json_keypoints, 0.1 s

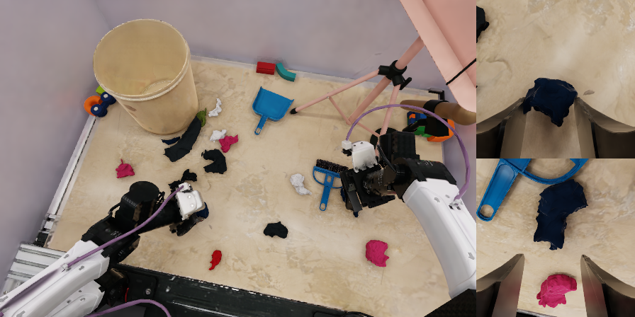R 325 -284 67, 13 7 -99, 47 -88 0, 57. L 223 139 49, 43 -69 -57, -83 -55 4, 47. Camera 147 10 755, 32 6 -94, 19 -98 0
{"right": {"points": [309.8, -291.8, 185.7, 307.0, -249.6, 67.0, 342.9, -317.4, 66.9]}, "left": {"points": [170.9, 222.0, 117.8, 195.0, 120.2, 50.2, 250.9, 157.3, 47.6]}}

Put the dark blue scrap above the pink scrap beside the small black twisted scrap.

{"right": {"points": [311.8, -289.6, 184.5, 309.3, -246.7, 66.1, 346.8, -313.1, 65.8]}, "left": {"points": [177.3, 216.8, 111.3, 203.9, 112.7, 49.3, 257.7, 146.1, 48.6]}}
